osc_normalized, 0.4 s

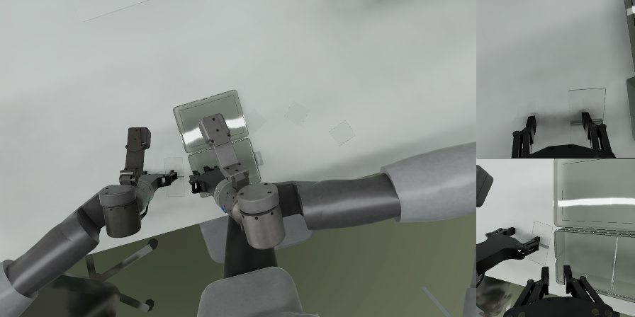R 251 34 126, 15 43 -89, -1 -90 -43, 19. L 258 164 17, 0 0 -100, -26 -97 0, 63. Camera 381 -93 762, -19 7 -98, -29 -96 -1

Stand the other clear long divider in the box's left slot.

[0.000, 0.000, 0.000, 0.000, 0.000, 0.000, 0.47, -0.050, -0.069, 0.079, 0.000, 0.000, 0.000, -0.73]
